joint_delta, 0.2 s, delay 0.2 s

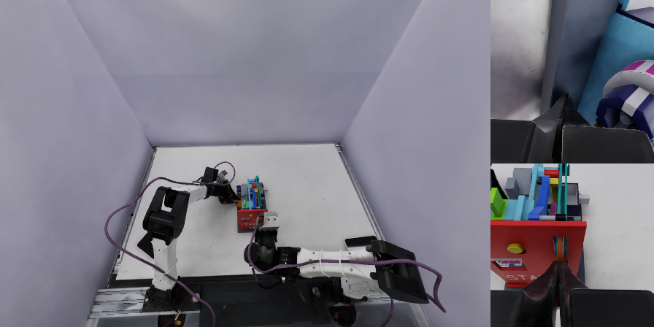R joints 76 86 44 0 72 39, 227 -35 160, 98 0 -20, 0 -100 0, 3. L joints -17 123 72 -8 40 -43, 386 59 27, 20 -72 -66, 16 -64 75, 0. Camera -55 41 878, 62 -2 -79, -4 -100 0

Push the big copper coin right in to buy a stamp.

R476506489534459459499 L497516486482472509500
